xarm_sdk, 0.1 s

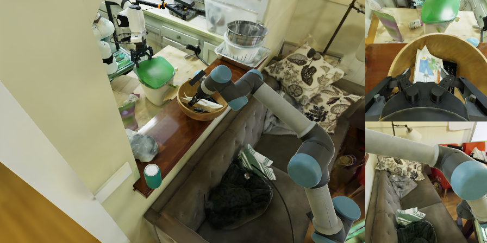R 704 464 874, 45 17 -88, 46 -88 7, 85. Camera -43 844 1726, 58 -24 -78, -38 -92 0
arm.set_servo_cartesian([704.5, 464.0, 873.9, 175.7, -28.6, 29.6])
arm.set_gripper_position(849)

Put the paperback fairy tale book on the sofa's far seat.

arm.set_servo_cartesian([706.6, 463.4, 863.3, 175.8, -28.1, 29.6])
